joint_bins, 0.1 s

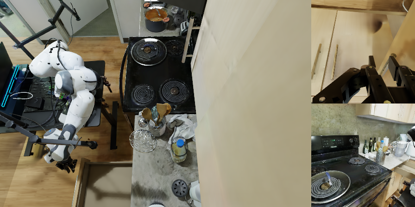R joints -34 67 -47 -119 142 145 -98, -8 -586 -101, 5 -55 -84, 100 3 4, 27. Camera 572 -733 1117, 3 44 -90, 100 -9 -1

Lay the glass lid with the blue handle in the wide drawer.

132 120 131 131 117 143 142 80
